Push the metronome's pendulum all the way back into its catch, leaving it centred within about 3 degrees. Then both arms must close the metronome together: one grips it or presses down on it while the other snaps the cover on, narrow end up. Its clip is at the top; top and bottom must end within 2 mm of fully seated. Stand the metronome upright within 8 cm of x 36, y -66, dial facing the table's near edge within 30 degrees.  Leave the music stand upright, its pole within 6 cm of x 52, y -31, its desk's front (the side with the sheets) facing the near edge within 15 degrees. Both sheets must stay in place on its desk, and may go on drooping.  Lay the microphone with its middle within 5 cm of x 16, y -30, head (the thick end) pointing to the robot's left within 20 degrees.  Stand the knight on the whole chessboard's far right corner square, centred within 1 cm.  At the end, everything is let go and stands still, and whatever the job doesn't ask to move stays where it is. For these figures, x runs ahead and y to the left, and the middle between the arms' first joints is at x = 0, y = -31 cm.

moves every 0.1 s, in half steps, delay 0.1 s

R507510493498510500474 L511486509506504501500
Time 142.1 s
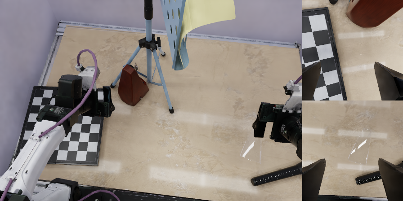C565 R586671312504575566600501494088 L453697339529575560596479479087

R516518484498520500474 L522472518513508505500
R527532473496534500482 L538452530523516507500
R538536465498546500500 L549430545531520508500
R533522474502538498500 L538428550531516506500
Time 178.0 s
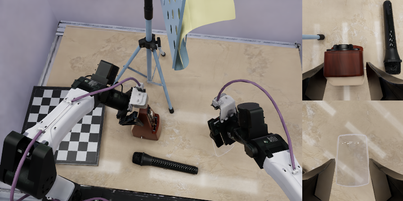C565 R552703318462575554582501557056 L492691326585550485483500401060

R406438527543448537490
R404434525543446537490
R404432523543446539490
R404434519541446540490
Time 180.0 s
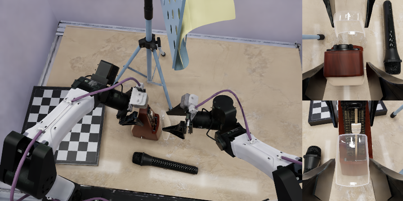C565 R507693322403518517518505598056 L492691326585550485483500401060

R469460514511494511490
R470462516511496509490
R472462517511498509490
R478460519511498509490
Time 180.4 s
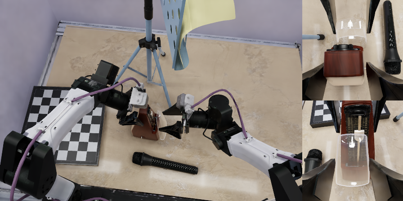C565 R503693322403517514515505599056 L492691326585550485483500401060

R484460518511500509490
R488462519511500509490
R488462518511500509490
R488462518511498509490
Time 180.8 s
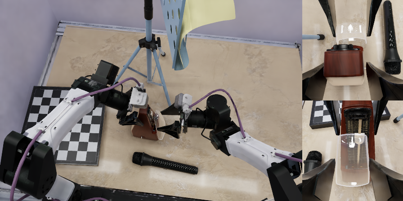C565 R503693322403517515516505599056 L492691326585550485483500401060

R490462515511498509490
R491466513509498509490
R495476507507498505490
R498488500
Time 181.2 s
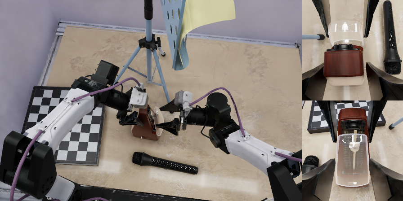C565 R501689324402513516516501599056 L492691326585550485483499401060

R498494498
R498494498
R498494498
hold
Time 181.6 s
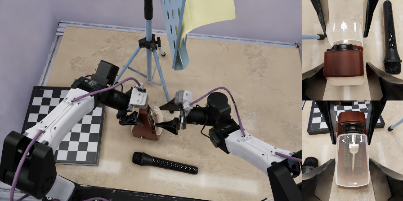C565 R501688325402512516516500599056 L492691326585550485483499401060

R502504496
R502506496
R502506496
R502506498
